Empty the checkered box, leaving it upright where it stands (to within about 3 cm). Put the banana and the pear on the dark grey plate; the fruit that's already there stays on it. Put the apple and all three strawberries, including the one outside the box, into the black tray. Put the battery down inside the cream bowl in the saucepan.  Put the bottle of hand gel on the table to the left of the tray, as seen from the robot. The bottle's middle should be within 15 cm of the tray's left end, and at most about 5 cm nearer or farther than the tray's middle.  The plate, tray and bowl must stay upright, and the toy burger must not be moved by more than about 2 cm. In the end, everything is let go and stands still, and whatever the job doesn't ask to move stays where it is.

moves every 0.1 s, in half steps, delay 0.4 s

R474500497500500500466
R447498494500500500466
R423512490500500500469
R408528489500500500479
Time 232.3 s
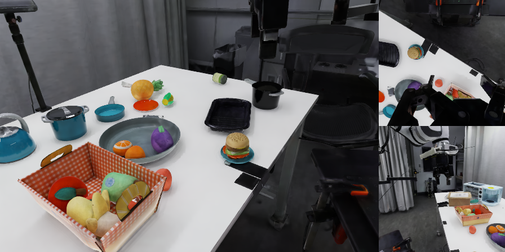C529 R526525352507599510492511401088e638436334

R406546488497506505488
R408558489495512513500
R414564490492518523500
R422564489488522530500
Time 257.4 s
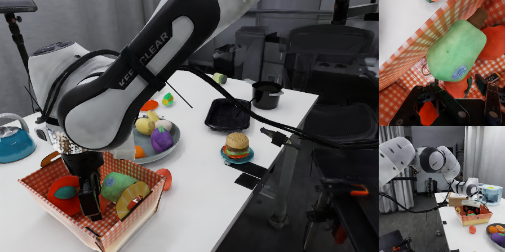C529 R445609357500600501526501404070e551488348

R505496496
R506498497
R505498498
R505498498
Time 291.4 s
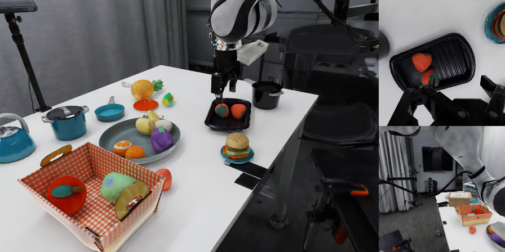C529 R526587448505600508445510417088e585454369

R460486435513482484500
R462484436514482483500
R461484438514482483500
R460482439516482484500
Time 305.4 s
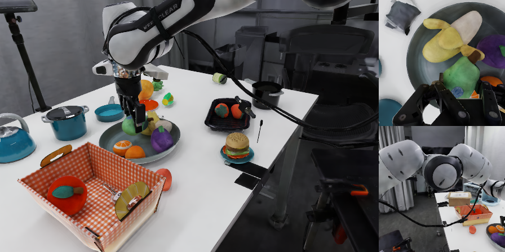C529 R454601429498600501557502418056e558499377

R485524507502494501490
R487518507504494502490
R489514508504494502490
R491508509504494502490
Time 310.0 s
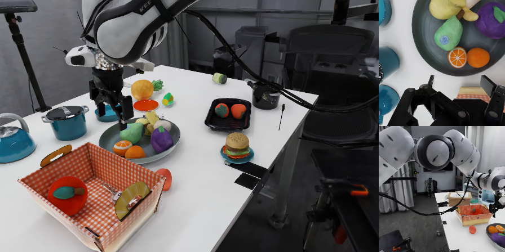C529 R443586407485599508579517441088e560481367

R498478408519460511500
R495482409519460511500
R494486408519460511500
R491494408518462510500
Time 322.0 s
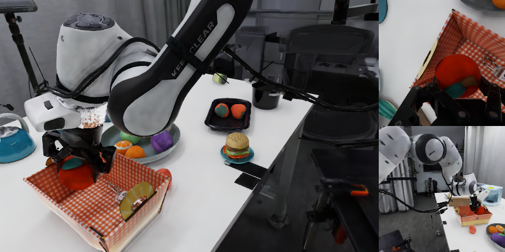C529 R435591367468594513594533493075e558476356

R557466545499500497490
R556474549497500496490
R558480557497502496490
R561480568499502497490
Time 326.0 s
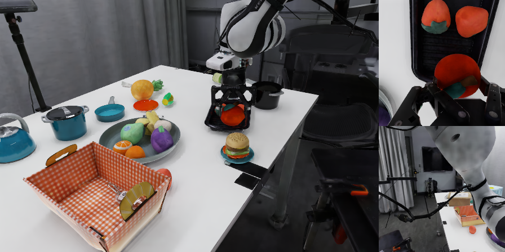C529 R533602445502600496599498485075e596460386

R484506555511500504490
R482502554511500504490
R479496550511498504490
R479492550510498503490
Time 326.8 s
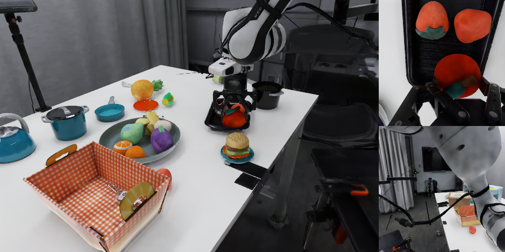C529 R535607447501600495599498485075e595462389

R489496528506500501490
R494502515
R498502504
hold
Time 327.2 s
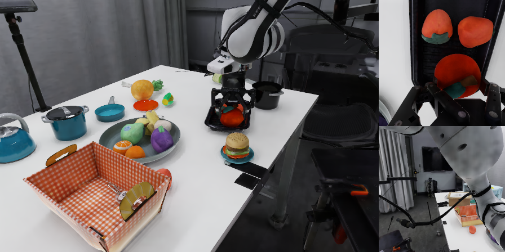C529 R533605450500600497599500485075e595463389

hold
R500498496
R500498496
hold
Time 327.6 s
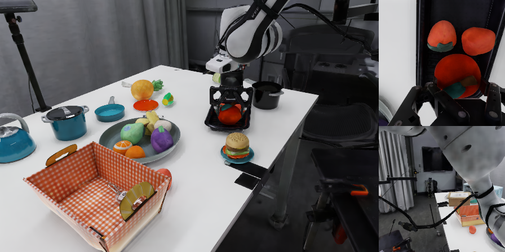C529 R532605454499600499599501486075e595464390

hold
hold
R503498499
R503498499
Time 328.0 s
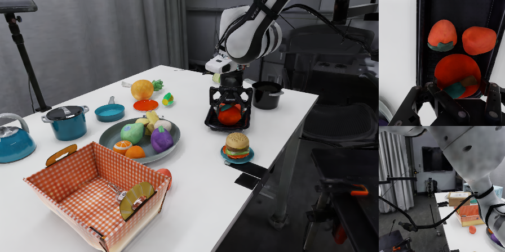C529 R532606453499600499599500485075e594464390

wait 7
R501498498500500500514
R501498498500500500513
R501498498500500500513
R501498498500500500508
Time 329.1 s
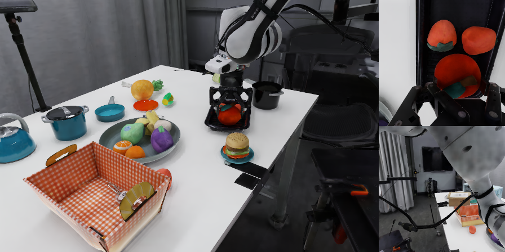C529 R532606453500600499599500485074e594464390

hold
hold
hold
hold
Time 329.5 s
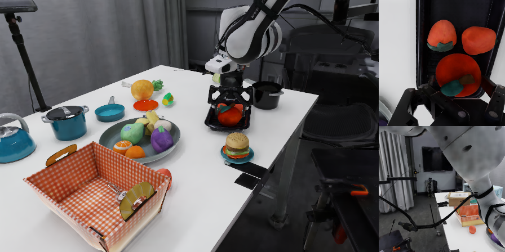C529 R532605453500600499599500485088e594464390

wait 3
R498484492
R498468483
R486450463502506501500
R476436444502512501500
R462438427504526502500
R455444416505538503500
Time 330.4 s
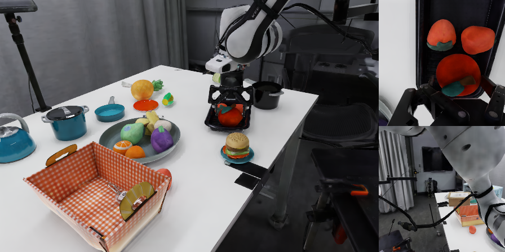C529 R532605453500600500599500485088e595463389

R467462434504532502500
R467474436505536503500
R465482442507540504500
R457486438507546504500
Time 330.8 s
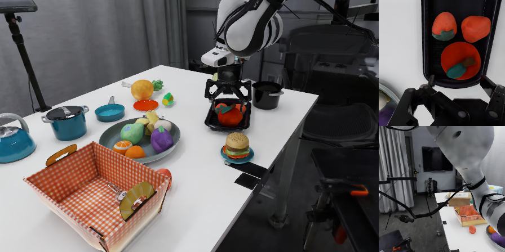C529 R526596445499600503597502475088e594457383

R449486431509548505500
R445484429509550505500
R444482431511550504500
R446482432511550504500
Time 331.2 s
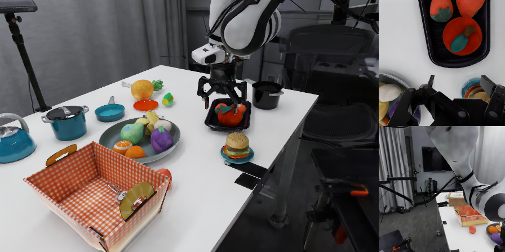C529 R521593436498600506591504459088e593454376

R447482435511550504500
R446484436511550504500
R446486436510550503500
R448486437510550503500
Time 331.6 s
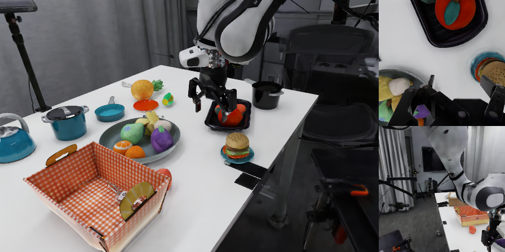C529 R511591423498599511576509435088e588452368

R447486439511550501500
R446484441509550500500
R442482443510550499500
R439482444510550499500
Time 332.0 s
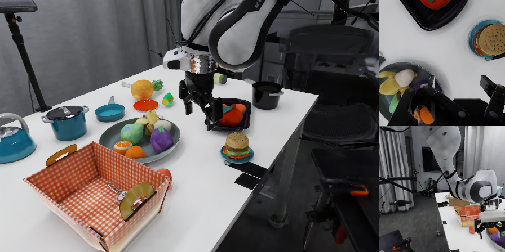C529 R503589413498599516559514421088e585451362

R438484446512550500500
R437490445512550500500
R434496446513550498500
R432498445511550497500
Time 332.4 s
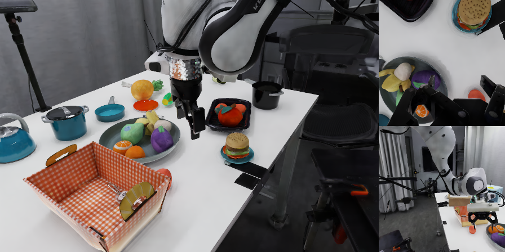C529 R494586400500598521534519408088e581451355

R429500446511552497500
R428500445511552497500
R429502443511552497500
R428502440510550499500
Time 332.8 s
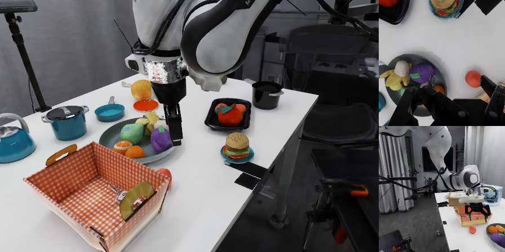C529 R486583389504597525509524403088e578452350

R427504437510552499500
R427508433508552498500
R426514430505552498500
R426530430505552498500
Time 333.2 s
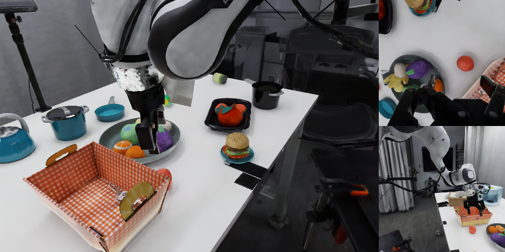C529 R478581380508596528487529405088e573456345

R429546434505552498500
R438564446504540497500
R448574458500528496500
R459574471498518495500
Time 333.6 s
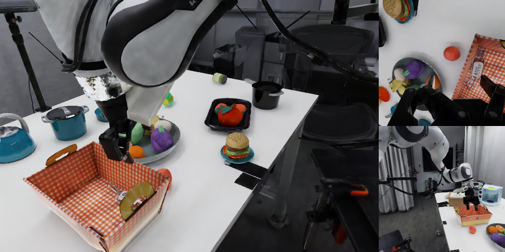C529 R469579370513594531463533413088e567462341

R471556482497512494500
R480548487497508494500
R486540488497504494500
R492538486495504493500
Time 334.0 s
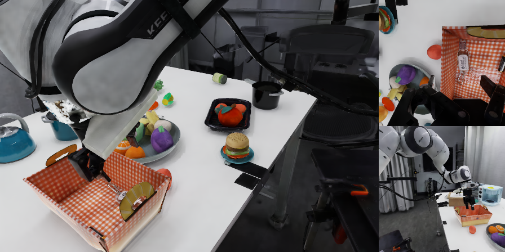C529 R461586362517594531447535423088e559471337

R494538485495504493500
R496538486495504493500
R496538486495502493500
R496536486495502493500
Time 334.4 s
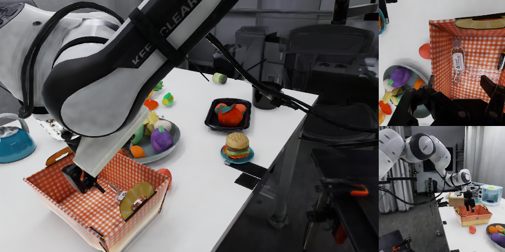C529 R458591362517593531445536424088e555477337

R496536486495502493500
R496530486495502493500
R499526486495502493500
R500520487494502494500
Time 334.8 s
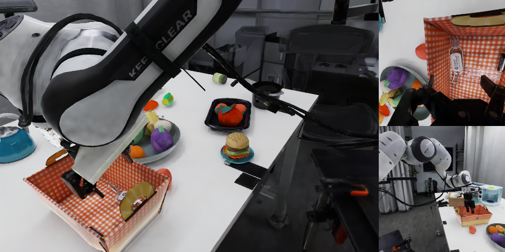C529 R458594362518593531445536425088e554479337

R500518487494502494500
R502516488494502494500
R502516488494502494500
R503514490497502494500
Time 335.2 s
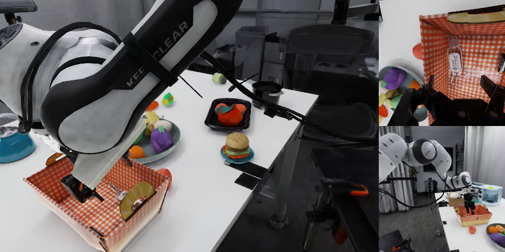C529 R457596362518593532445536424088e553481336

R501512494
R499506497
hold
hold
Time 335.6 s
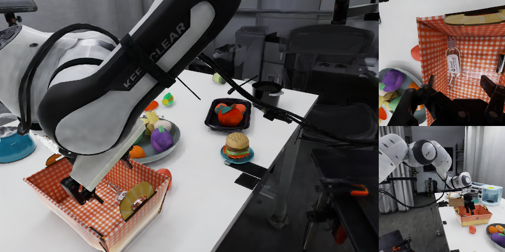C529 R457597361519593530444535425088e553482336

R501496503
hold
hold
hold
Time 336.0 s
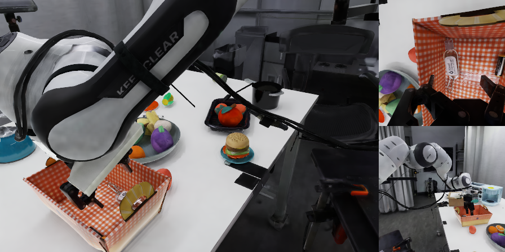C529 R457598360521593529445536425088e552484336

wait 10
R504504502499500502460
R503510504499500502460
R501514507499500502460
R498512508498500504467
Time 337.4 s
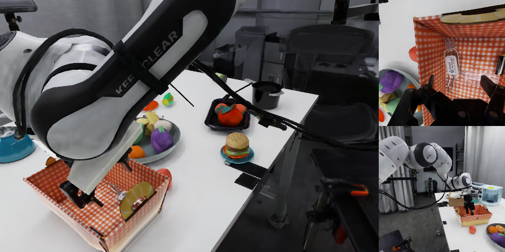C529 R457598360521593530445536424088e552484336

R494514511498500504477
R492518511497500505486
R492522511497500505500
R490526510497498505500
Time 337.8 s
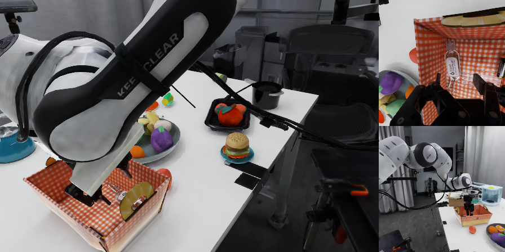C529 R458599360522593530446537425060e552484336

R490528510
R489528508
R489528508
R488530509
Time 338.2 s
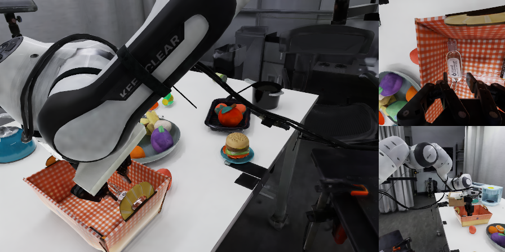C529 R459600362522593529445537425042e552484337

R488526509
R488528509
R488528509
R488528509
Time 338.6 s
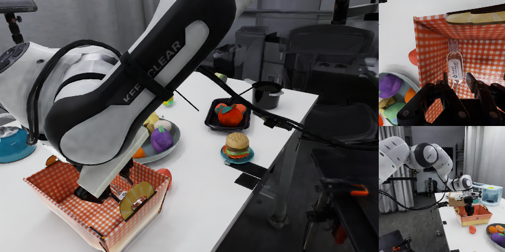C529 R460602362522593529445536425042e551485337

R488530509
R488528509
R488528509
R488526509
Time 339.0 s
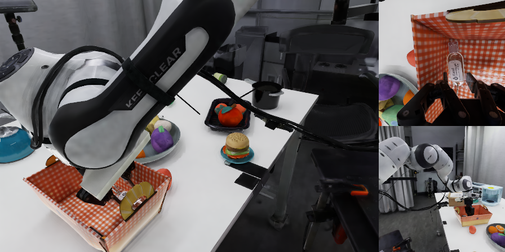C529 R460604363522593529445536424042e551486337

R488526509
R487522507
R487518507
R487516507
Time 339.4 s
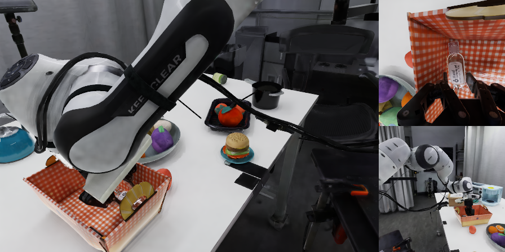C529 R460607364522593529445536424042e551487338

R487514507
R487514507
R487514507
R490512506
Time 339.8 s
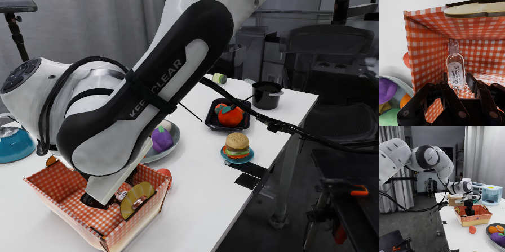C529 R460608364522593529445536424042e550487338

R493510505
R495504502
R495504502
R496504503
R497504501
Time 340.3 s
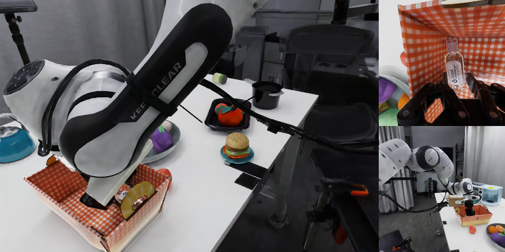C529 R459609364520594528445535424042e550488338

R497504501500500500460
R497504501500500500460
R497504501500500500461
R498504499500500500468
R500504500500500500469
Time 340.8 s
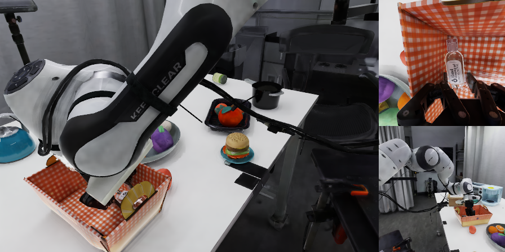C529 R459609364520594528445535424040e550488338

R500504500500500500469
R500504500
R500502500
R500502500
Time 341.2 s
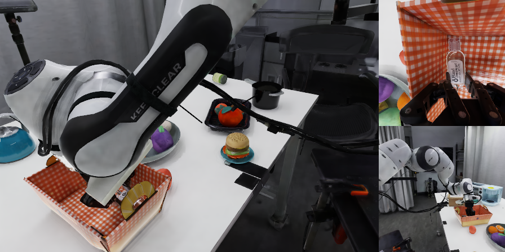C529 R459609364520594528445534424031e550487338

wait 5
R498480499
R498456499
R498416499
R500378496
R512344502
R525324509
R531362506
R550394525
R567424541499502493490
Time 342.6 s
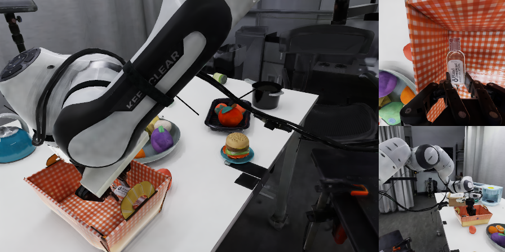C529 R457603365518594528445534424031e551485338

R566448538499502493490
R572460548501502494490
R576470553
R578478561
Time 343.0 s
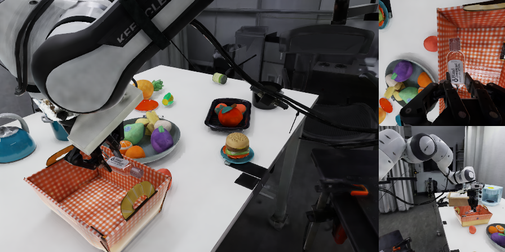C529 R456585368517594528445533424031e555477339

R579484568
R580488571
R580488571
R578488570
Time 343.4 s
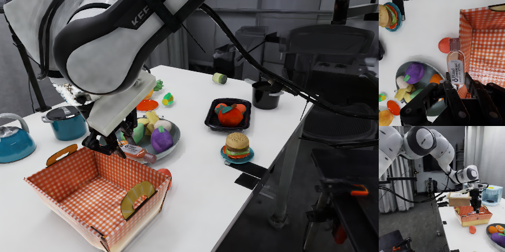C529 R464583378520594528444534424031e559472343

R577488567
R577488567
R575488566
R575488566
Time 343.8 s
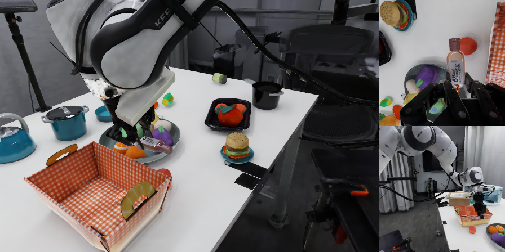C529 R472586390521594527444534425031e562468346

R574488565
R573488567
R571488566502498501490
R571488566
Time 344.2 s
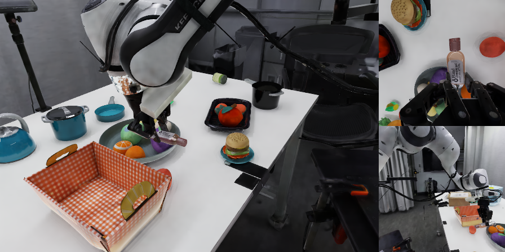C529 R481589402521594527444534425031e564466350

R569488565
R568492562
R567498562
R565508556
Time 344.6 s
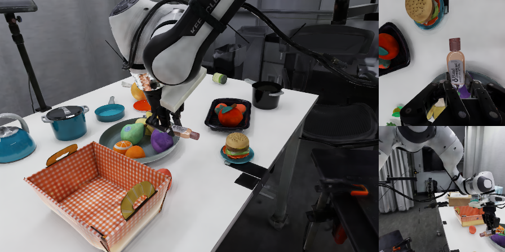C529 R488592412521594527444534425031e566465354

R563520552
R552532542
R540538531
R530536521
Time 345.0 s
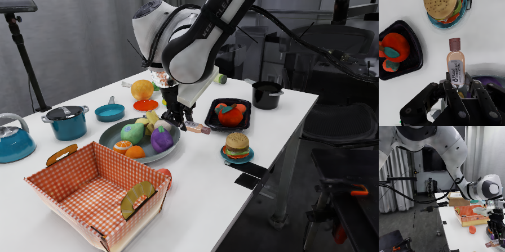C529 R498595425520594527443534425031e567465359

R519520511
R513514505
R511508504
R510506503
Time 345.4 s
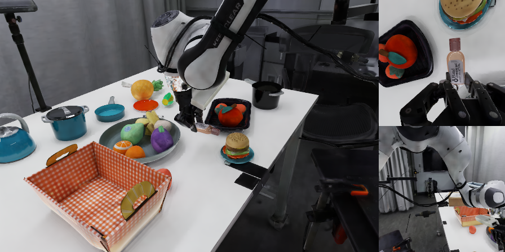C529 R504602431520594527443533425031e567466362

R511504504
R511504506
R509502505
R509502505
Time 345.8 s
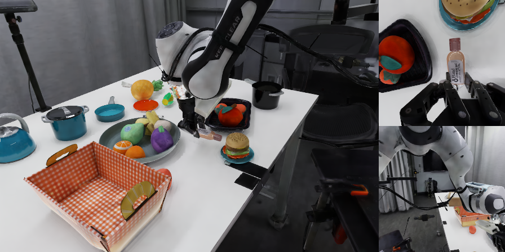C529 R505607432520594527444533425031e566469363

R509500505
R507494504
R504488505
R505488503
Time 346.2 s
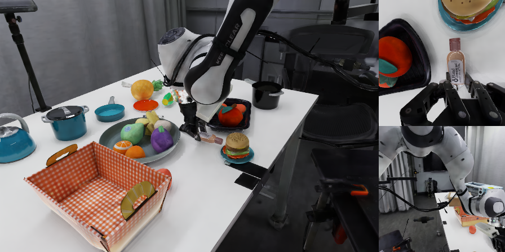C529 R506611432520594527444533424031e565471364

R505488503
R505488503
R505488503
R505488503
R504490500
R504490497
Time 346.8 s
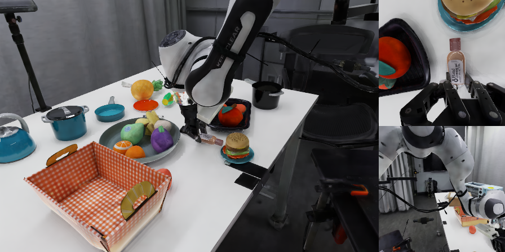C529 R507611432520594527444534424031e564471364

R503490495
R503490495
R503492495
R501494494
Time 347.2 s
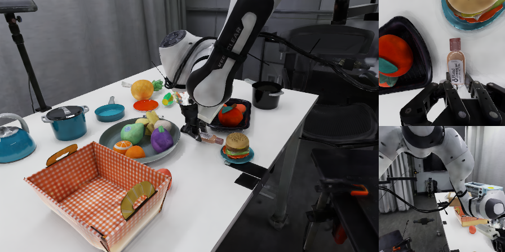C529 R507611433520594528445535424031e565471364

R500496496
R500500496
hold
hold
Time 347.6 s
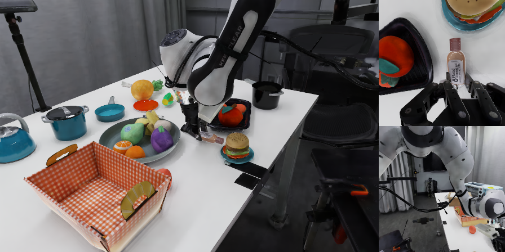C529 R507610433520594528444535424031e565470364

hold
hold
hold
hold
